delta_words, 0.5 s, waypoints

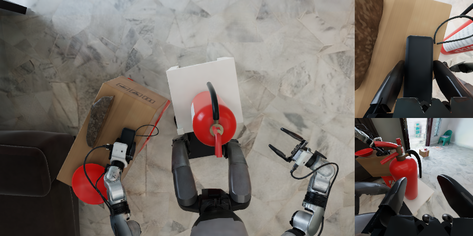R 313 913 -276, -80 31 51, 53 -3 85, 60. L -230 1029 -332, 12 85 52, 97 0 -23, 53. Camera 1757, -3 97 -22, 100 3 0

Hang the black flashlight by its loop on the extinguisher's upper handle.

R right 0 tipaway 0 open 1 L right 60 up 32 near 4 tipaway 14 cw 2 tipright 14 close 42
